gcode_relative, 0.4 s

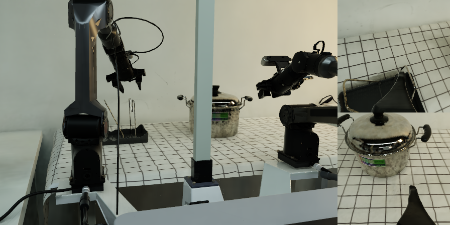R 174 -303 192, 86 -3 -51, -3 -100 0, 44. L 438 123 195, 61 -35 -71, -32 -93 18, 62. Camera -736 299 326, 95 -26 -19, -27 -96 1

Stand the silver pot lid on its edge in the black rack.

T1 G91 G1 X0.0 Y0.0 Z0.0 A0.0 B0.0 C0.0 S44.1
T2 G91 G1 X8.5 Y-47.1 Z4.7 A1.0 B-5.5 C-4.5 S61.8
